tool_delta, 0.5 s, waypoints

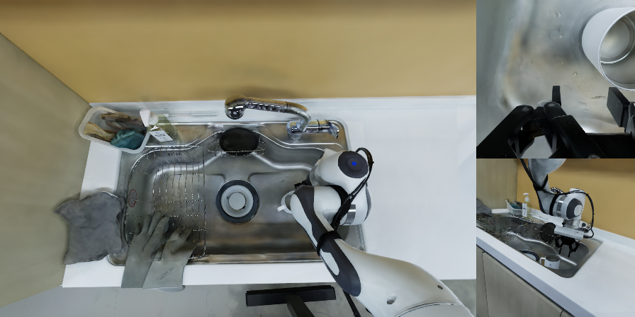R 266 808 123, 1 100 0, -95 1 -31, 51. Camera 736, 0 96 28, 100 0 0

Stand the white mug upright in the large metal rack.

R542519540499499501499
